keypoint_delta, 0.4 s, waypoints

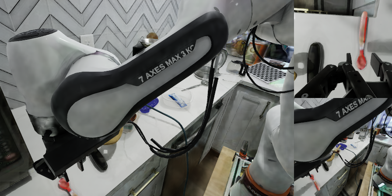R -166 402 261, 2 100 0, -65 1 -76, 38. Camera 496, 4 52 85, 100 -7 0

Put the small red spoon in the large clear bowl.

R496580484498500504493499497
